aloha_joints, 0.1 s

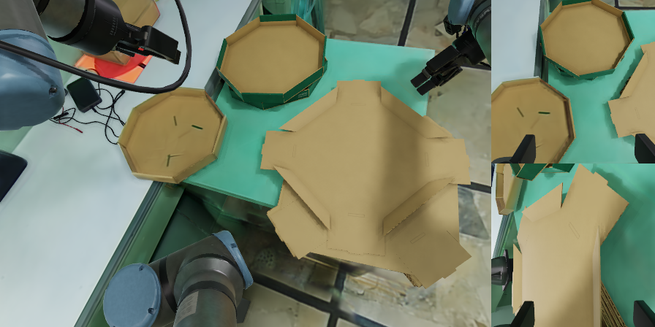R joints -77 -148 -45 -115 136 -55, 679 -85 93, -56 61 -57, 48 -32 -82, 87. L joints -46 -53 -110 -86 72 40, 372 362 415, 48 -1 -88, 1 -100 1, 87. Camera 91 13 751, 35 32 -88, 37 -91 -18
[-0.796, -0.932, -1.928, -1.492, 1.248, 0.697, 1.00, -1.340, -2.585, -0.777, -2.009, 2.365, -0.956, 0.99]

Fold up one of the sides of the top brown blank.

[-0.796, -0.932, -1.928, -1.492, 1.248, 0.697, 1.00, -1.340, -2.593, -0.771, -2.010, 2.366, -0.957, 1.00]
